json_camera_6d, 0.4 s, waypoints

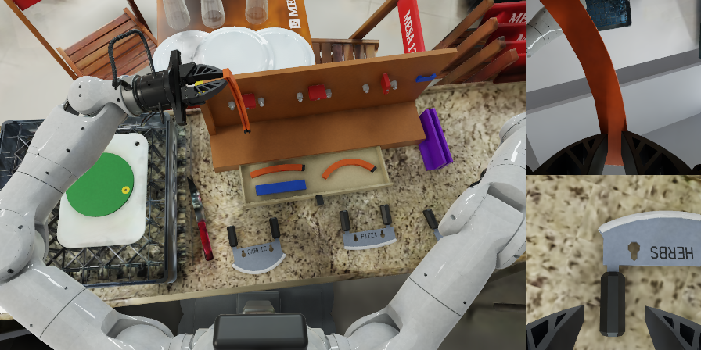R 607 58 927, 10 57 82, -92 36 -13, 42. L -76 -183 624, 98 -14 -16, -11 -98 16, 17. Camera 974, 1 -30 -95
{"right": {"position": [0.607, 0.058, 0.927], "rotation": [0.367, 0.742, -0.562, -0.924, 0.358, -0.131], "gripper": 0.042}, "left": {"position": [-0.076, -0.183, 0.624], "rotation": [0.183, 0.141, 0.973, -0.112, -0.980, 0.163], "gripper": 0.017}}

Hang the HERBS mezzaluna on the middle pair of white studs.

{"right": {"position": [0.610, 0.078, 0.959], "rotation": [0.367, 0.743, -0.560, -0.925, 0.358, -0.132], "gripper": 0.044}, "left": {"position": [-0.075, -0.182, 0.624], "rotation": [0.182, 0.141, 0.973, -0.108, -0.981, 0.162], "gripper": 0.000}}
